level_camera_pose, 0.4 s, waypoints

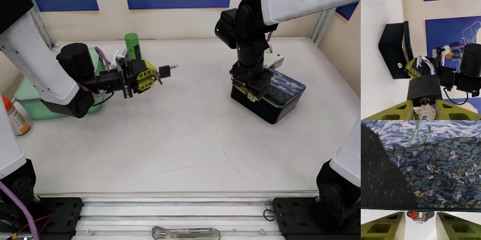R 188 399 459, 25 95 20, 66 -2 -75, 23. L -81 341 481, 95 4 31, 6 -100 -6, 16. Camera 477, -2 74 67, 100 3 0
R547600365525595520566498425023 L480585370595504531506400494016

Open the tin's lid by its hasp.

R550584368513599509564498424000 L480585370595504531506400494000
